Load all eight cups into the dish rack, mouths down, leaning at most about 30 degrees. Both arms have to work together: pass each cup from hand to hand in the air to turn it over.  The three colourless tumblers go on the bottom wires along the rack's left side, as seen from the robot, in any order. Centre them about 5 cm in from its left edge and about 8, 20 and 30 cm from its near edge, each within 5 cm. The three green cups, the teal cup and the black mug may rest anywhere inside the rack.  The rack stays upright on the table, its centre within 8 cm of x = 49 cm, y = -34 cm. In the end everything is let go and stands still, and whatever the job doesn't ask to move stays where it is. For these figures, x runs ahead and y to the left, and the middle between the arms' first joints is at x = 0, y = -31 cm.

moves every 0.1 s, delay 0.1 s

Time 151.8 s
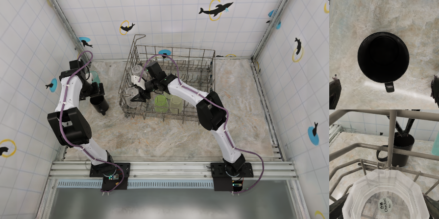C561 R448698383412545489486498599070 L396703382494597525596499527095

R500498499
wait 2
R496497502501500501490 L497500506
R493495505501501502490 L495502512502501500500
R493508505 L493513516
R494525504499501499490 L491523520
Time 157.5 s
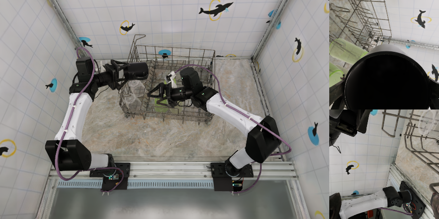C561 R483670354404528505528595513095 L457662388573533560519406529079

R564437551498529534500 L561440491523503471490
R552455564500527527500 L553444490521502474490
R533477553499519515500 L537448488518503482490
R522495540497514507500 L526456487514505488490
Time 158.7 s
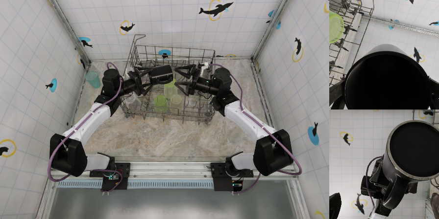C561 R504656372408498538499600501095 L482663382584513553498403526079

R502497505 L501465498512500495490
R500496502 L500470497510500496490
R500496500 L499476497508500498490
R499496499 L499484497505500499490
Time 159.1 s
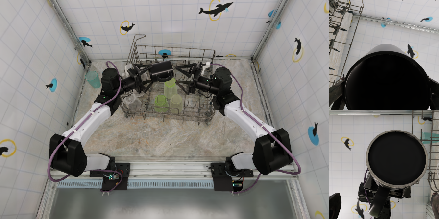C561 R505656374409498541498600502095 L483657382584506553495402519079

R499497499 L500492498
R499497499
R499497499 L501506500
R500497499 L500507501
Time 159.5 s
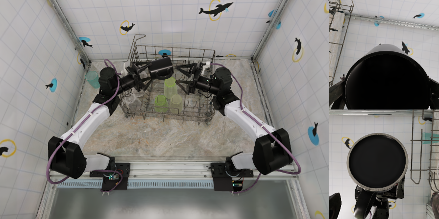C561 R505656374409498541498600502095 L483652381585502553493401514079

R500497499 L500506501
R499498499 L500507501
R499498499 L500506501
L500506501
L500506501
L500506501
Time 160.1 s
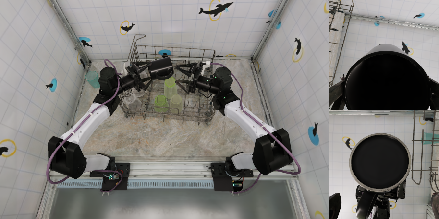C561 R505655374409497541498600502095 L483652381585502553493401514079

L500505501
L500504501
L500503501
L500503501
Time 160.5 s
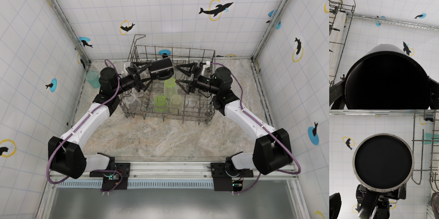C561 R505655374409497541498600502095 L483653381585503553494401515079

L500502501
L500502501
L504502498500501500490
L509502495500503500490
L517502489500506500490
L523502484500508500490
L526502481500509500490
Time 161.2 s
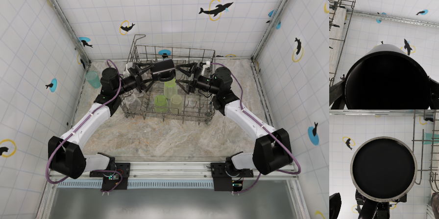C561 R505655374409497541498600502095 L486653379586503550495401516079

L526502480500509500490
L519502485500507500490
L512502490500504500490
L505502496
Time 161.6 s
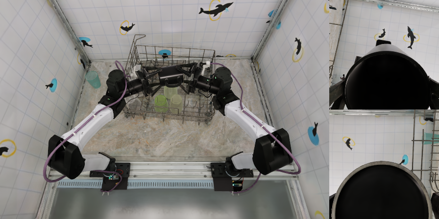C561 R505655374409497541498600502095 L494653373591503542496401516079

L502502499
hold
hold
hold
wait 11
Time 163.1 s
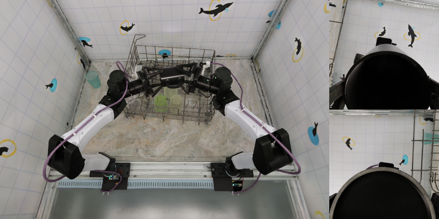C561 R505655374409497541498600502095 L494653372591504541496401516079

hold
hold
hold
hold
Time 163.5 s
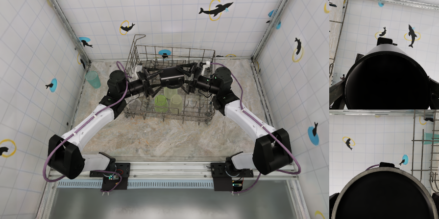C561 R505655374409497541498600502095 L494654372591504541496401516079

hold
hold
hold
hold
R500501500499500500460
